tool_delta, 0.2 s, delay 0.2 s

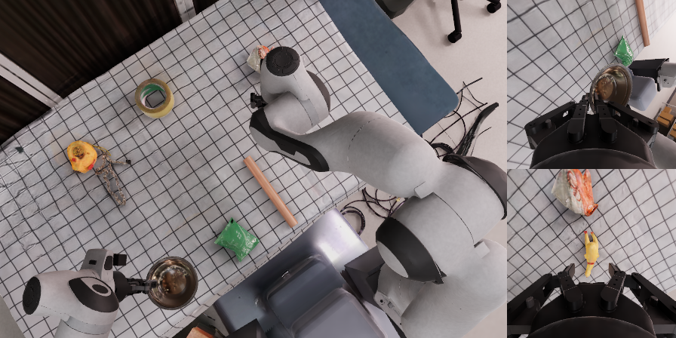R 57 1171 349, 0 100 0, 100 0 -2, 70. L -273 1151 -118, 47 88 -3, 88 -47 -4, 10. Camera 1268, 0 99 15, 100 0 0

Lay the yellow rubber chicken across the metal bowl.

R503500502500500499500 L500500500500500500490
